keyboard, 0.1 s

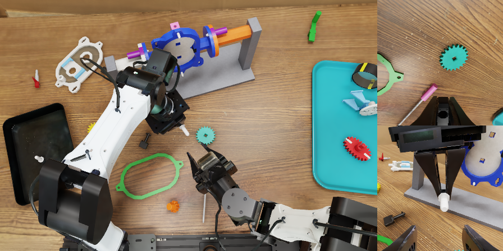R 3 755 194, -55 14 82, 80 -18 57, 40. L -45 769 277, 31 95 2, 79 -26 56, 10. Camera 908, -2 94 33, 100 2 0

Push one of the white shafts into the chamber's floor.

R> a2 w3 l1 x1 L> x10
